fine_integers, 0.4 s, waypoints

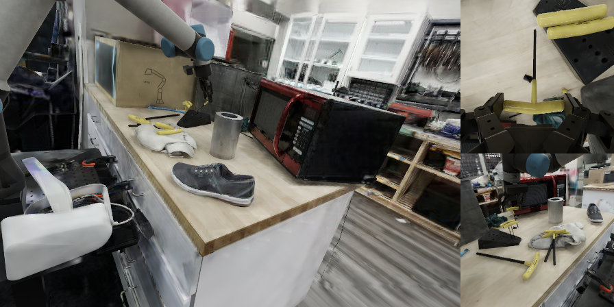R 725 228 154, 35 -5 -94, 29 96 5, 76. Camera 136 -660 325, 62 69 -37, 78 -60 19
72533,22762,15382,4174,27478,-8,7553

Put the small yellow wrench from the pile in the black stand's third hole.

74644,31376,15133,1071,23346,-448,3526
